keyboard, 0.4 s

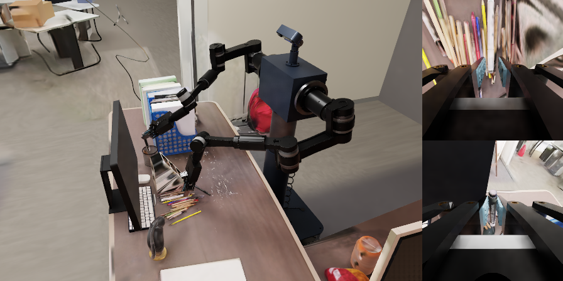R -364 950 1435, -77 61 16, 0 -25 97, 13. L -130 1116 1172, -28 96 1, -27 -9 96, 24. Camera 1154, 0 56 83, 100 0 0

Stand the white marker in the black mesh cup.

R> d1 f16 w4 x4 L> d1 f12 w2 x6
